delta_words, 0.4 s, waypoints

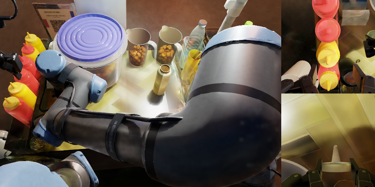R -243 688 372, -7 98 20, -92 1 -40, 45. L -393 490 329, -1 100 1, 100 1 6, 59. Camera 743, 5 87 50, 100 -6 0

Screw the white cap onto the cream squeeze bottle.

R right 100 up 30 near 24 tipaway 18 ccw 31 tipright 3 close 40 L right 109 up 26 away 9 cw 8 tipleft 2 open 1
